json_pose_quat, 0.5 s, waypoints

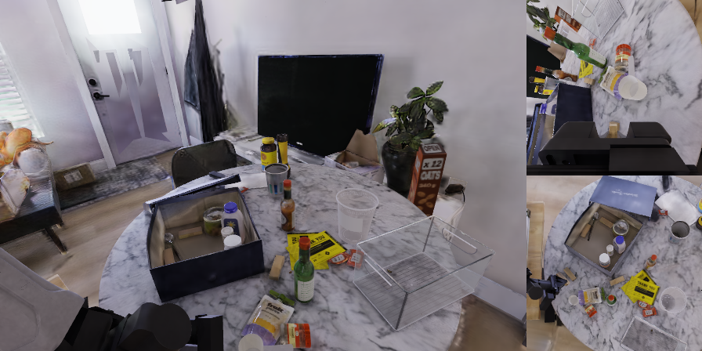R 276 -119 61, 78 -3 -62, -55 -50 -67, 12. Camera 131 -427 554, 67 58 -45, 63 -78 -6
{"arm": {"position": [0.276, -0.119, 0.061], "rotation": [0.204, -0.777, 0.455, -0.385], "gripper": 0.012}}

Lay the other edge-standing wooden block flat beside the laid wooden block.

{"arm": {"position": [0.269, -0.115, 0.051], "rotation": [0.229, -0.745, 0.474, -0.409], "gripper": 0.000}}
